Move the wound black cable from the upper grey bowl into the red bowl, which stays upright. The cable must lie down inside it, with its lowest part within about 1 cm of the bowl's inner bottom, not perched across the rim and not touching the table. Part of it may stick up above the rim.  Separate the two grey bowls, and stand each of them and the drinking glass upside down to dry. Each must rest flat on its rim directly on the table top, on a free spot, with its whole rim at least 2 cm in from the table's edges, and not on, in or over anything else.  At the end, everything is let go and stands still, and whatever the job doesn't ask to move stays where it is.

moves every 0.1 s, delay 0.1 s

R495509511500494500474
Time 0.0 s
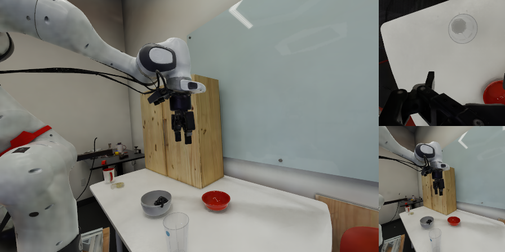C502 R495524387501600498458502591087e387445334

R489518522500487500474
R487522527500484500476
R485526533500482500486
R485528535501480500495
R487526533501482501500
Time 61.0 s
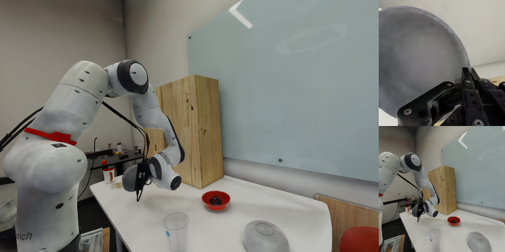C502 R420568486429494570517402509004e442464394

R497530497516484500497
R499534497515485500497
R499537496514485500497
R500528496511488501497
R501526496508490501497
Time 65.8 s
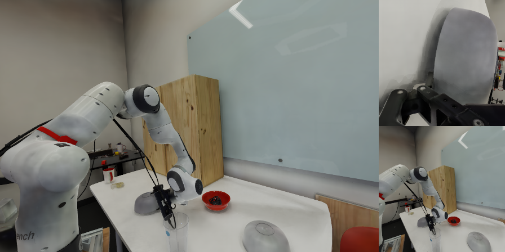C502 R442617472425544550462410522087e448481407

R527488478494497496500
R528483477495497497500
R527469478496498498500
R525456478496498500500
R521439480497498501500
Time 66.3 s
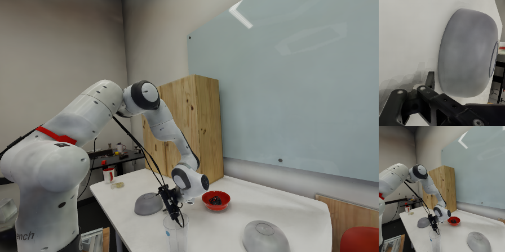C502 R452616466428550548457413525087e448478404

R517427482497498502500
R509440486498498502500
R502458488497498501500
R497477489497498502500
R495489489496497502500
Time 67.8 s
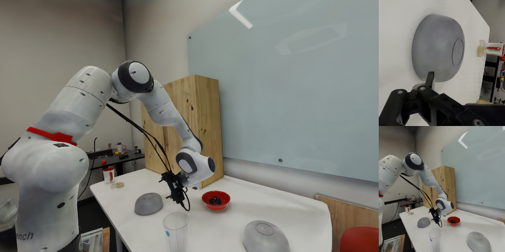C502 R458596461426550546458413527087e446465394

R499502500
R500502500
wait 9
R504481494494495497500
R507460487488490495500
R510444482482486493500
R512432482481485492500
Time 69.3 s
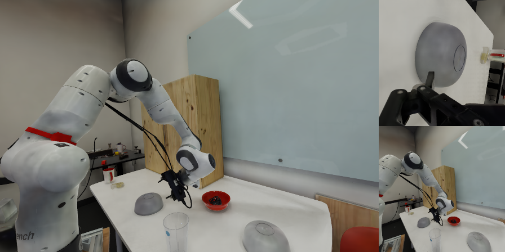C502 R458593458425555537454416530087e444464393

R512440481480484491500
R511454478480484491500
R511474476479484491500
R512489476478484492500
R513497476478484492500
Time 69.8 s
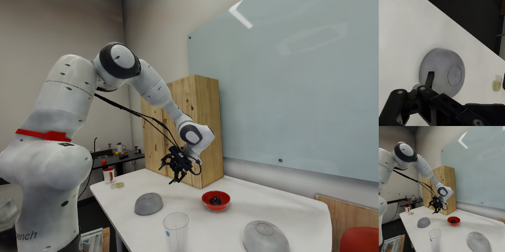C502 R462575450428569507438431537087e438456386

R515500477477483492500
R517502478477483492500
R519503479477483491500
R519503479477483491500
R519502479477483491500
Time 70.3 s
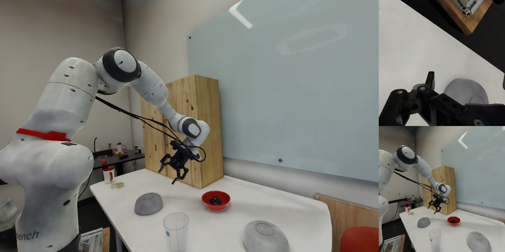C502 R466575440437573474424448538087e436458390

R519501479477483491500
R520500480477483491500
R520500480477483491500
R520499481477483490500
R520500481477484490500
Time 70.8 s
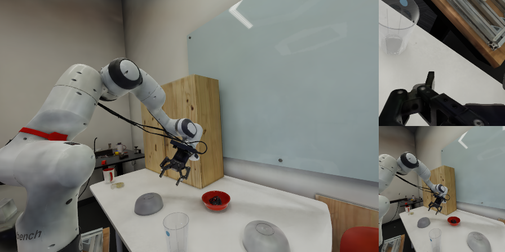C502 R471575431454568443411466531087e435463397

R519501481477484490500
R519509481477484490500
R518516482477483490500
R516528485479485491500
R514538487481486492500
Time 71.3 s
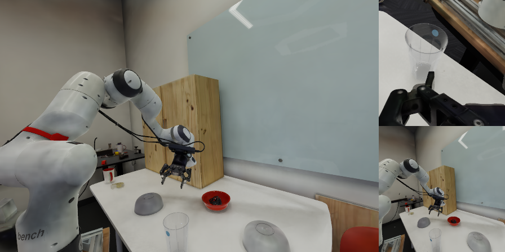C502 R476578422476554419403483518087e432469405

R513542490483488493500
R513546493486489494500
R513549496488490494500
R513551498490491494500
R511540501493493495500
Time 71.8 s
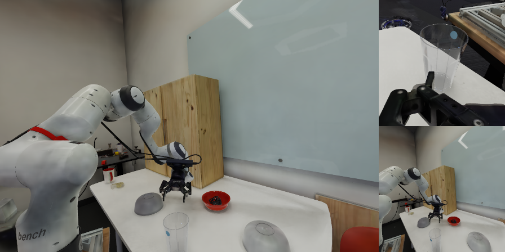C502 R478592416491538408401492506087e430482415

R510539497493493495500
R510539493493493495500
R510541490492492495500
R508535492494493496500
R507527488495494497500
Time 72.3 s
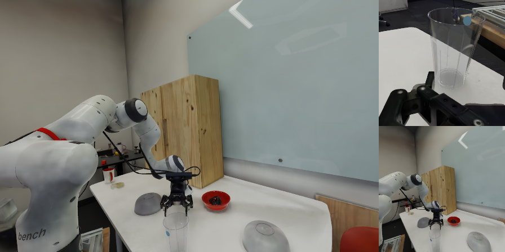C502 R481605411500529404400497499087e430493421

R506519486497496497500
R506513485498497498500
R505510485499497498500
R504508485499497498500
R503508487
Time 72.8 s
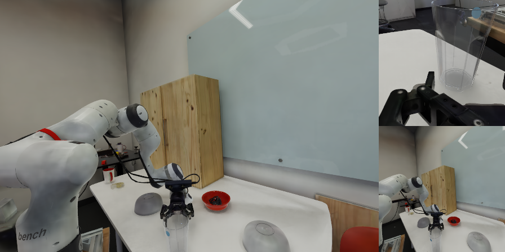C502 R482611406504524403400498495087e430498423

R503507488
R503507489
R503506490
R503506490500498499500
R502505492
